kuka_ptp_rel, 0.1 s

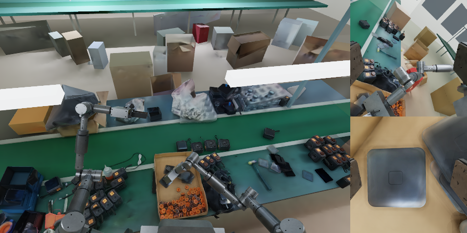R joints 148 -103 -114 -69 39 82 6, 456 75 59, 19 39 -90, 76 -64 -12, 78. L joints 25 79 -107 -75 -96 90 -2, 561 205 558, 0 -99 -15, -77 -10 64, 78. Camera -120 46 1252, 70 -1 -71, 2 -100 3

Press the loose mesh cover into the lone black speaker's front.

R: PTP_REL {A1 -0.06, A2 -0.17, A3 -0.11, A4 0.24, A5 -0.08, A6 -0.28, A7 -0.02}
R: GRIP(77.7)
L: GRIP(77.8)
